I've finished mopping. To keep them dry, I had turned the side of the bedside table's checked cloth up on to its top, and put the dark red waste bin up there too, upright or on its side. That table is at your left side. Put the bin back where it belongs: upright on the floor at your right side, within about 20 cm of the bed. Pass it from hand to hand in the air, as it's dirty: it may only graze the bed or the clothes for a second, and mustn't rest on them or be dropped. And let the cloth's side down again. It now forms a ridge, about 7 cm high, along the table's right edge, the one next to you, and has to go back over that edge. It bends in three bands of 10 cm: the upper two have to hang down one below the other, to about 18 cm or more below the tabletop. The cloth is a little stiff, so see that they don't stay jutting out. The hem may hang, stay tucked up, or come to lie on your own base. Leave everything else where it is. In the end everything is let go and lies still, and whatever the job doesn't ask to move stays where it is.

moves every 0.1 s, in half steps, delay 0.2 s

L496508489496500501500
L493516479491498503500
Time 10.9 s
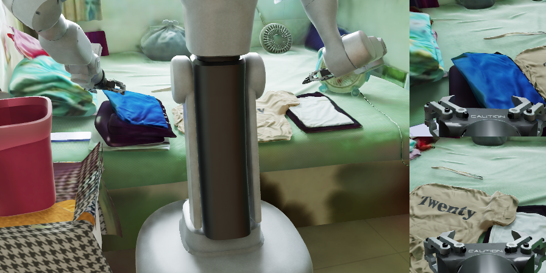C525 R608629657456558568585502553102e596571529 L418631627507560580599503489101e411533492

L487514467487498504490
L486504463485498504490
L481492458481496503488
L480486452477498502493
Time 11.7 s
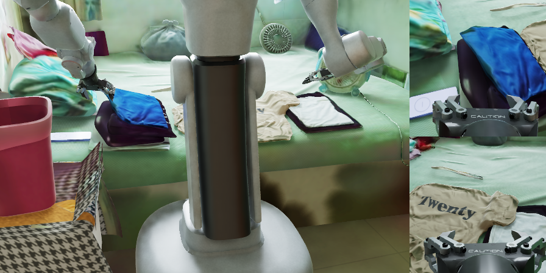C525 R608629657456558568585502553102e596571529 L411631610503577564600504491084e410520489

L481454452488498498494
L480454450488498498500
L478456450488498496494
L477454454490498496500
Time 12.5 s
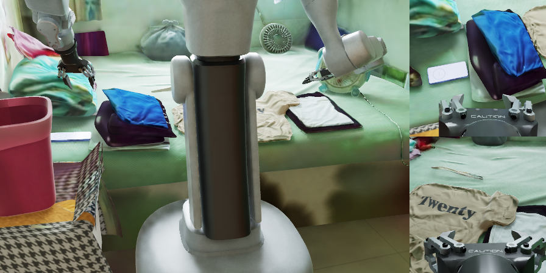C525 R608629657456558568585502553102e596571529 L403613589505587549600497495071e420497480

L480458446494494497500
L477460444494492499500e562482478
L483462442494492497500e569490477
L482462446496492499500
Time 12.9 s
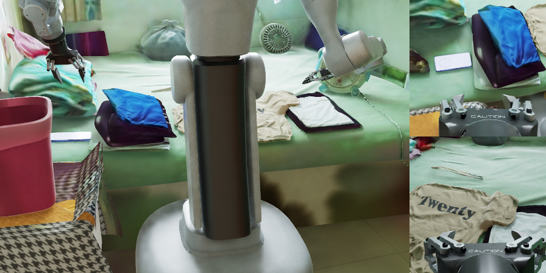C525 R608629657456558568585502553102e596571529 L399604577506589544600494499070e430488477

L484468439496492501500
L486470435494490501500e567490487
L489476433494488501500e573500486
L490476438495488503500
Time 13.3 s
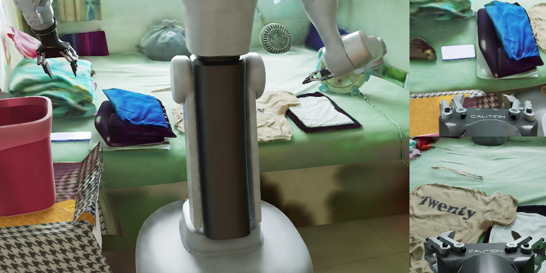C525 R608629657456558568585502553102e596571529 L397597565504591542600493505070e443483474

L495484432493488503500
L500488429491486503500e571492498
L507494430491486505500e578502497
L509496435493484507500
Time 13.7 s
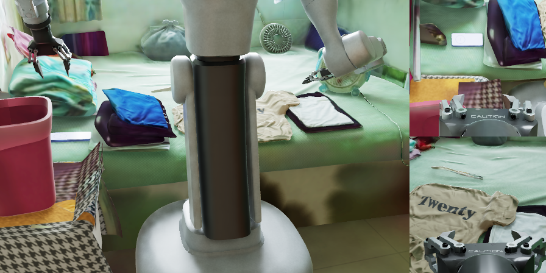C525 R608629657456558568585502553102e596571529 L396593551500593537599495514070e457480472

L516500440491484507500
L515502444491486507500
L514502462493490505500
L509502469493492505500
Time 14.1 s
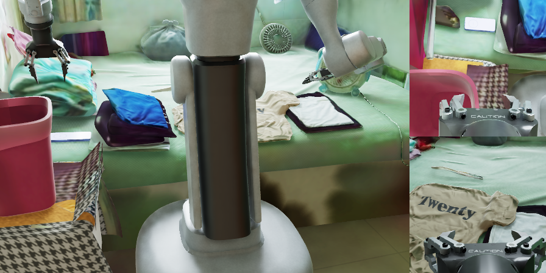C525 R608629657456558568585502553102e596571529 L397593537491595531597501526070e472479473

L510502473493492505500
L510502473495492505500
L509500479495494503500
L509500483496496501500
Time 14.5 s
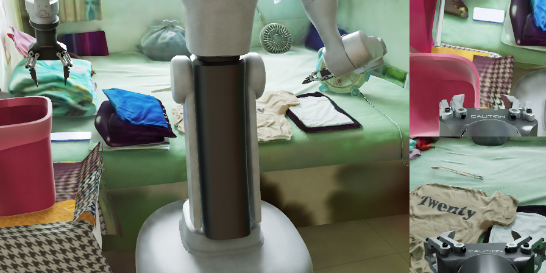C525 R608629657456558568585502553102e596571529 L399593531486596526595506532070e479477475

L506500489498496502500
L506502489498496502500
L506500489498496502500
L506500489498496502500
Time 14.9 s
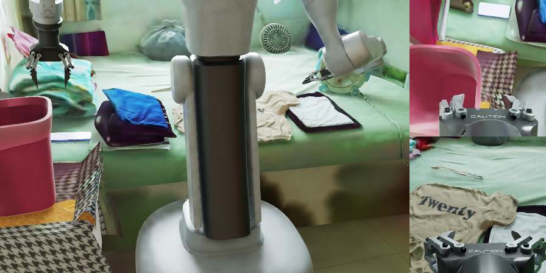C525 R608629657456558568585502553102e596571529 L400593527483596523593508535070e480470477

L501502492496498499500
L501502496
hold
hold
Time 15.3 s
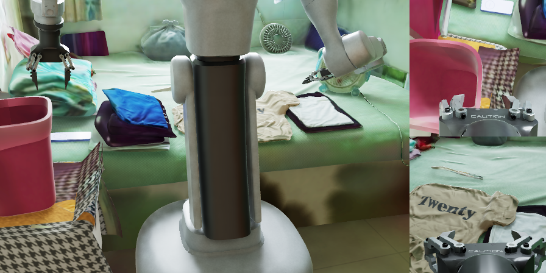C525 R608629657456558568585502553102e596571529 L401593525483596520592509537070e480468478

hold
L497514504
L495526507
L490542511502502502490
L486550510502502502490e473550477
L488554512502500500486
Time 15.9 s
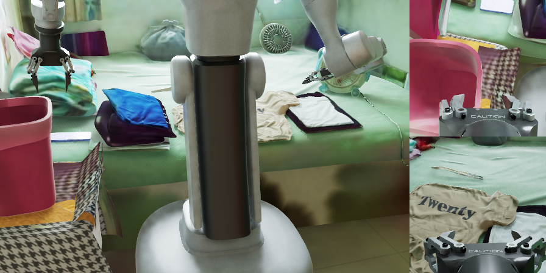C525 R608629657456558568585502553102e596571529 L400597526482596520593510536069e477471477

L486552510500500502491
L489546508500500502484
L492542509500500500488
L493538505500500500482e457514493
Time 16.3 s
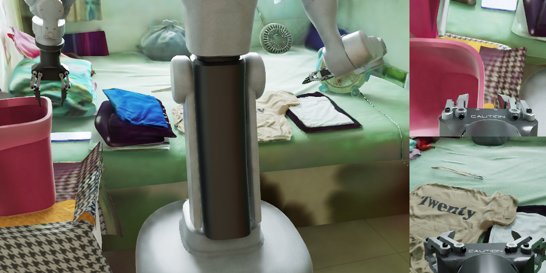C525 R608629657456558568585502553102e596571529 L397607529481596520593511535052e471480473

L493536505500500500487e454506496
L496530501500500498486
L495524503500500498492
L496516501500498500470
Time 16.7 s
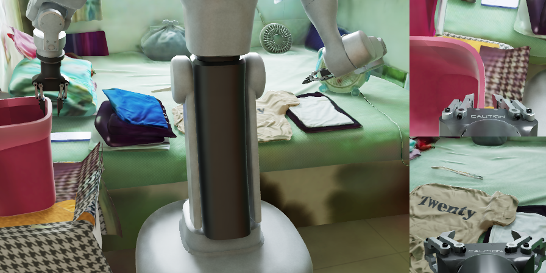C525 R608629657456558568585502553102e596571529 L396615530481596521593511535032e464483471

L498508500500498500473
L498502498500500500484e483486503
Le483482505
L504486501
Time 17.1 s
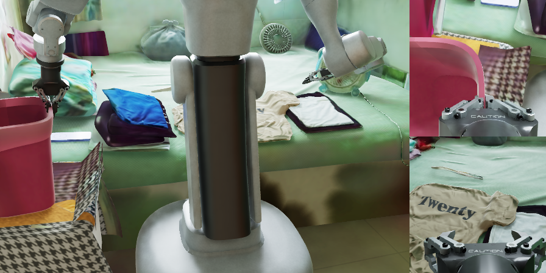C525 R608629657456558568585502553102e596571529 L396617531481596521593511536004e462485471

L506472499
L512458502
L515450505
L513452506
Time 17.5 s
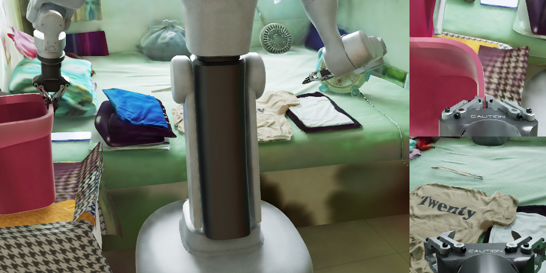C525 R608629657456558568585502553102e596571529 L397614530481596520593510535004e462481472

L511460508
L505478505
L502492502
hold
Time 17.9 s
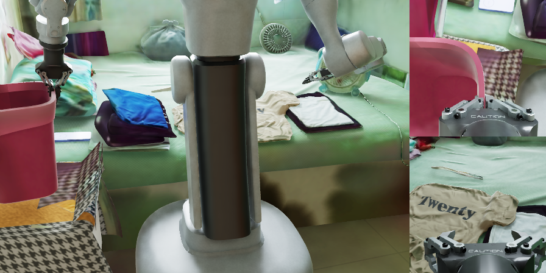C525 R608629657456558568585502553102e596571529 L400606531481596520593511535004e468474474

hold
hold
hold
hold
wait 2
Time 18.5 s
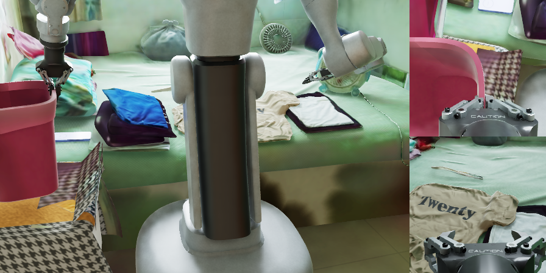C525 R608629657456558568585502553102e596571529 L400605531481596521593511535004e468473475

R496494501501494496500 L496492512502508500497
R490490500503490494500 L492482523502516500497
R484484501505486493500 L491476529502524500497
R482484499504484490500 L491474531502528498497e497514495
R480480501504480488494e535480498 L492472535502532498497e500526490
R476476500506476487494e539478498 L486466538504534501497
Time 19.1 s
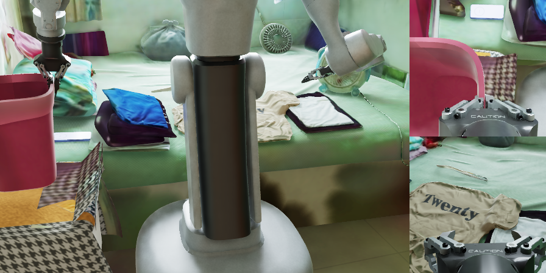C525 R606627657454558567581498559102e598570530 L399601536485596525597510523004e465470475

R474476498506476487493 L490468535504538501497
R474476498506476487500 L495470530502538500497e487518494
R474476500506476487500 L496472526500536502497e494534487
R476476500506476487500 L493472531502536502497
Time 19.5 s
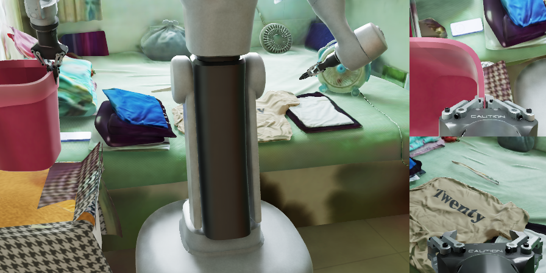C525 R601622657449560561570488570095e604566530 L398594544493595530600509496004e461472475

R476476500508476489495 L497478528502538502497
R476476500508476489500e537474506 L500480524500538502497e481536491
R476478500506476487494e542470505 L500482522500536502497e486554486
R474476498506476487500 L497482532503536505497
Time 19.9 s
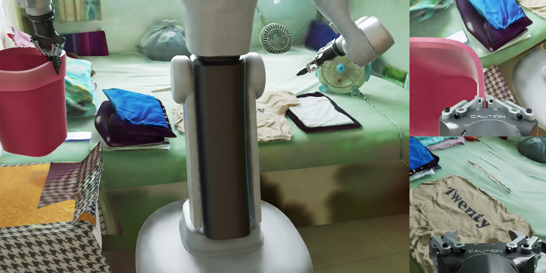C525 R596617658444562556556478580091e610564531 L398589550501595531594510469004e457475474

R474476498506478487500 L499486528501536504497
R476478498506476487500 L501488529502538502497e471550491
R474476500508476487500e540468513 L501490529504538503497e474570488
R475476502508476487500e544464513 L498490536507536505497
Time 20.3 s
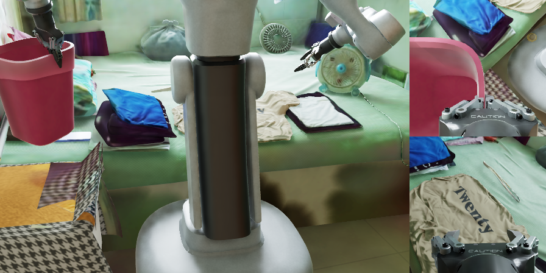C525 R592612657441565549540470587087e617559533 L399586556507595531582512444004e452482472

R474478498506476487493 L502494535505536505497
R476478498506476487493 L506494537506536503497e457542503
R474478498506476487493 L507494542506536503497e457546505
R474476500506476487500e539466523 L505494545508536503497
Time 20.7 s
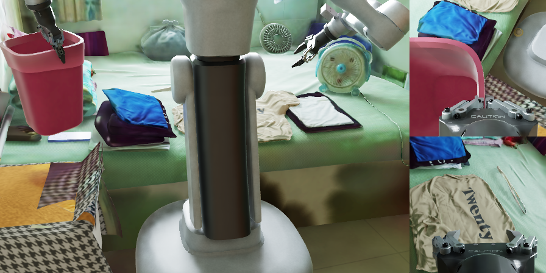C525 R587608658440568543522462590084e624553537 L400584562514594531563516424004e445490472

R474476500508476487500e541460525 L511496546508538503497
R476478498506476487500 L511496546508536503497
R476480498506476487495 L516496549508536503497
R476476500506476487495 L516496549508536503497
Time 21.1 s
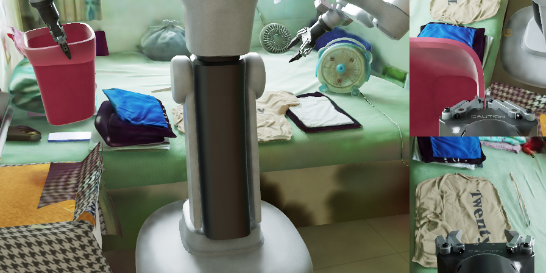C525 R583603658440571536503457590079e631548541 L403583572520593531539521411004e435496474

R474476498506476487494e534464530 L522496552506538501497
R474476500508476487500e535458532 L523496555506538503497e429500535
R476480498506476487500 L525496557506536503497e429500539
R476480498506478487500 L529496555504536503497
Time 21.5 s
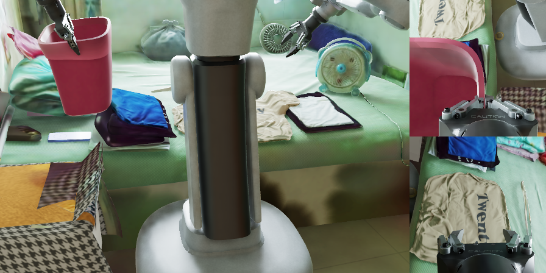C525 R578598658441575530483453587073e637542548 L407583582527592529513526404004e422498479

R476478498506476487500 L535498556504536503497
R474476498506476487500e526460539 L537498557504534503497
R476476500508476487500e526456539 L542498555502532500497
R476478498508476489500 L544498554502532500497
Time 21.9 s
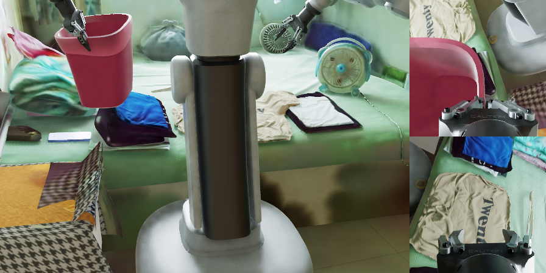C525 R573594658444580524465452580072e642536555 L413582593532592524488529405004e407499489

R478476500508476489500 L546500552502528500497
R478476500508476487500 L546500550502526502497
R478476498508476487500 L551500549502526500497
R476476498508476489500e517452545 L553500547502524500497
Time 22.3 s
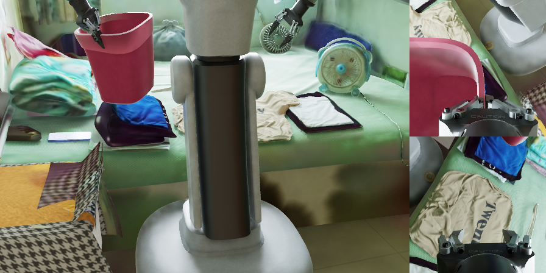C525 R569589658448583519448451570072e646528563 L422583604536592517467529410004e394501502

R476474500508476489500e517446547 L551500545502522500497
R478474498506476489500 L554500543502522498497
R478474500508476489500 L556500544500522498497
R477474502508476489500 L554500543500522500497
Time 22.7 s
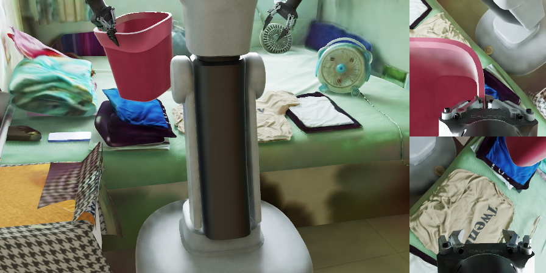C525 R564584658452586515433453558072e649519571 L433583612538592511452530417004e384502518

R476474500508474489500 L556498540502522500497
R476476500508474489500 L557498538502522498497
R476478500508476489500 L556496540502522498497
R476480498508476489500 L556496540502522500497
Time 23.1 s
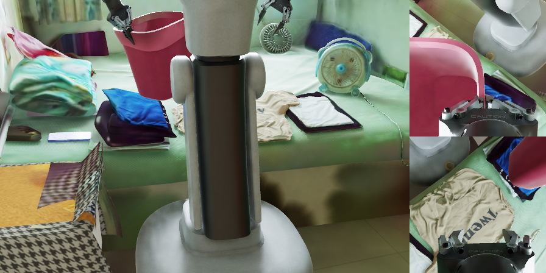C525 R560579658457589512421456542072e650510581 L445583620540592505439530427004e377503536

R476482498508476489500 L556496540502522502497
R478486498506478487500 L556498540502524502497
R478490498507478485500 L557500538502524502497
R478492498508476487500 L555502537501524504497
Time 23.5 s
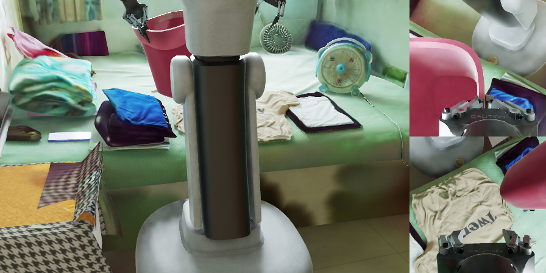C525 R555575658462592510412461526072e649499590 L458583627540592498427530438004e375504557

R480498497508476487500 L553506537499526508497e521482617
R480502497509478485500 L554508539499526508497e531476621
R479506494507478485500 L553514537496524510497
R479510494507478485500 L551520537496524510497
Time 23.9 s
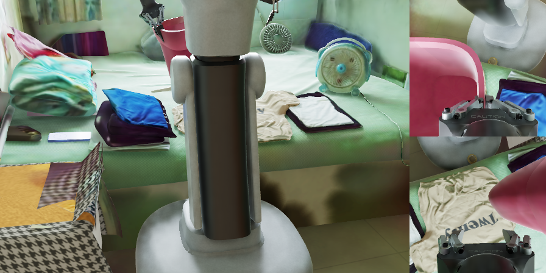C525 R551574658470595510405469509072e645487599 L470585634535593491416527453004e378503580

R481514495509480485500 L545526536496522512497
R481516493508482487500 L538528530496518512497e556480592
R487512494504488490500 L525522522496512510497e544472564
R488512496503490492500 L517516521499508508497
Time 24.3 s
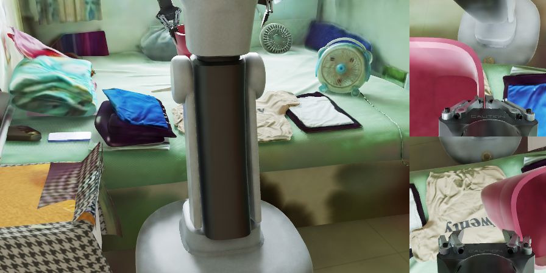C525 R547576658479597512402480493072e639478609 L480589640526595482407520468004e388501602

R490510498505490495500 L515516519499508506497
R491510494503492494500 L516514515499508506497
R492508497503494494500 L510514512497504506497e529478531
R494506497503494496500 L506512511497504504497e526472527
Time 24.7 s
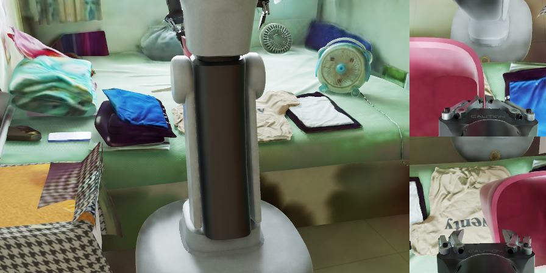C525 R545578657483598513402485486072e635474614 L485593643520596479404515475004e395498613

R494506497 L504506513499504504497
R494506497502496498500 L504506511
R494506499503494496500 L507506509499502504497
R494506497501494496500 L505508509e523482520
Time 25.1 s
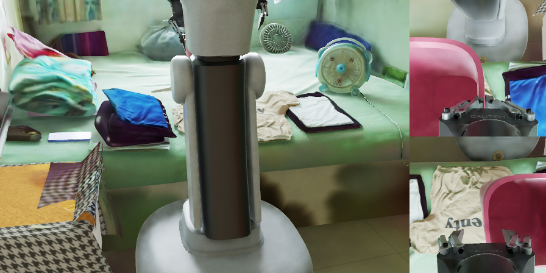C525 R544580657485598514402488482072e633473617 L487595644517596477403512478004e401495618

R496504499 L505506507499502504497e520478515
L499500508
L497498506
L495498505
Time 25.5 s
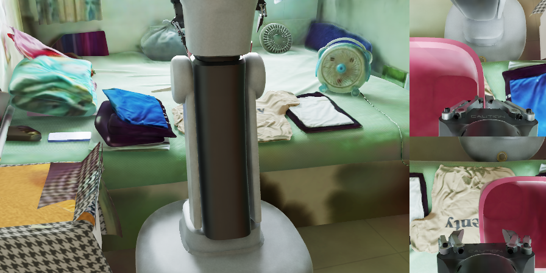C525 R544581656487598514403490479072e631472619 L488597645515596476403510480004e404494621

L497498506
L497498506
L497498504
hold
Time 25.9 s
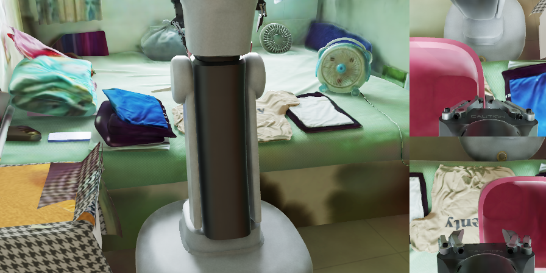C525 R544581656487598514403490479072e631472619 L488597646515596476403510480004e404493621

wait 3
R499510506500498500492
R498522512498498502492
R500534512494498501482
R500540512494496501486
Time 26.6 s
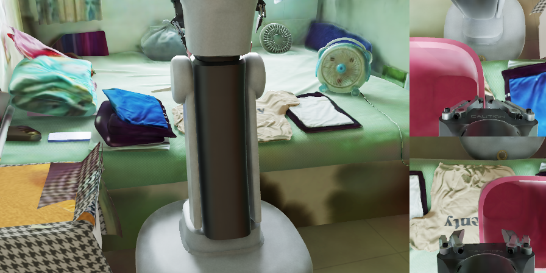C525 R543582657486598514403490479068e631472620 L488597646514596476403510480004e404493621

R500542510496498499481
R501538504496500499487
R500524500498500500492
R500520500500500500487
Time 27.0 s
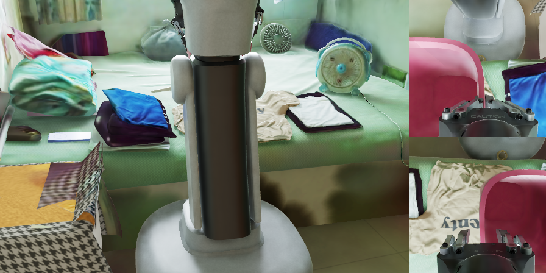C525 R542589660485598512403488477047e629474624 L488597646514596476403510480004e404493621

R498520500500500500489
R500520498498500500492
R502516500
R502514500498500500494
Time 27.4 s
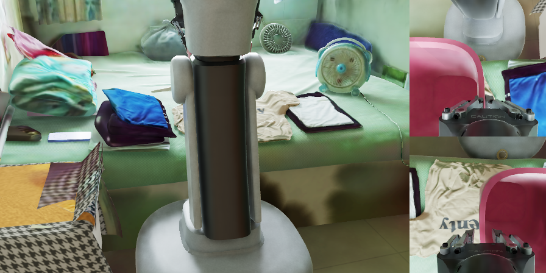C525 R542593660485598511404488477033e627475626 L488597646514596476403510480004e404493621

R500514498498500500494
R500514498
R502510498
R502506498500502498474
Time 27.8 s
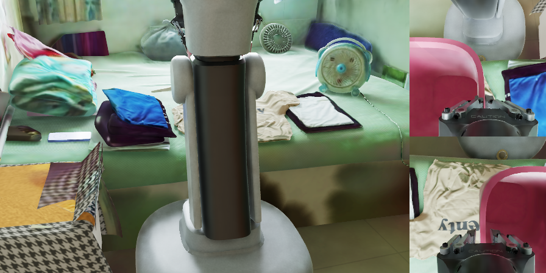C525 R541596661485598511404487477027e626476628 L488597646514596476403510480004e404493621

R502504500500502498474
R503504496498500500484
R495500493
R495498493
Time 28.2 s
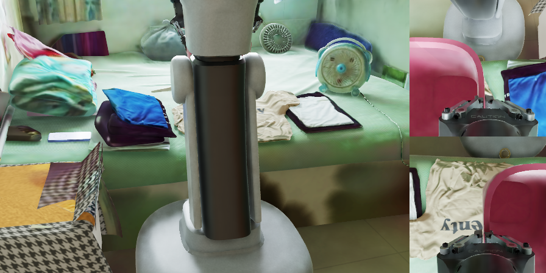C525 R542597661486598512403489478005e626476629 L488596646514596476403509480004e404493621

R495498493
R495500493
R495500493
R495500493
R495498495
R495498495
R495500495
R497500495
R497500495
R495500495
R495500495
R496498497
R496498497
R497500495
R496500497 L502500500500500498540
R496500497 L502498500500500498540
L495478503500500500533
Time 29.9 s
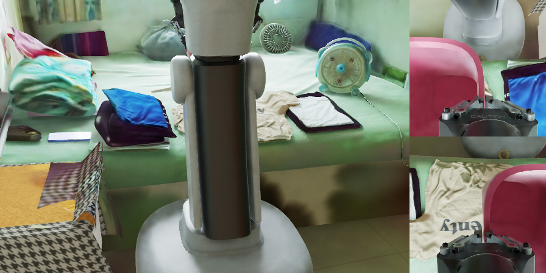C525 R542597661486598511403488478005e626476629 L488597646514596476403510480008e404493621

R507500509 L489458506500500502513
R506500511 L482438509500498500500e493444481
R505500509 L475434504500496498500e486438471
R503500505 L477456502
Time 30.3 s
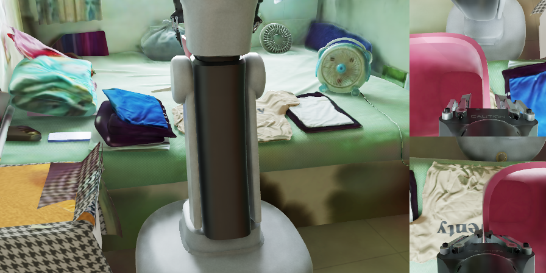C525 R541597660485598510404487477004e626476629 L488590647516596476403511479044e403490620

R524498502502508500496 L467472480500490500500
R545494499502514502496 L452474462498482498500
R535496496500512502496 L460480469500486498500
R539496494500514502496 L466500462498486500500e470480450
